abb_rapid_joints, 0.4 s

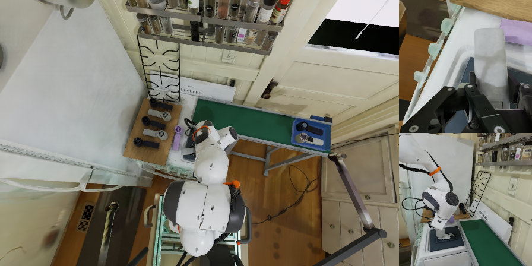R joints -7 2 -2 -151 48 126 32, 359 69 83, -13 63 -77, 98 18 -2, 39. Camera 132 -7 1152, 31 3 -95, 6 -100 -1
MoveAbsJ [-6.9,2.4,-1.7,-151.4,47.8,126.4,32.3], vmax, fine, tool0;
g_MoveTo 39.5;

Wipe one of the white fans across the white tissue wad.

MoveAbsJ [-7.8,3.8,-1.7,-151.3,49.9,126.2,29.5], vmax, fine, tool0;
g_MoveTo 0.0;
